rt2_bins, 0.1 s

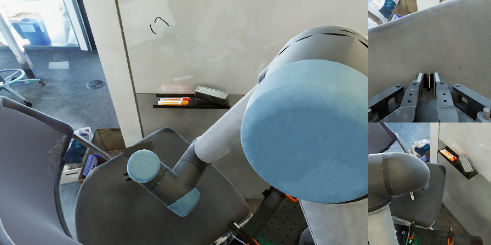R 549 245 -9, 48 -18 -86, -35 -94 0, 17. Camera 129 414 648, 55 -48 -68, -65 -76 0

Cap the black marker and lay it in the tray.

0 128 128 129 128 128 128 254
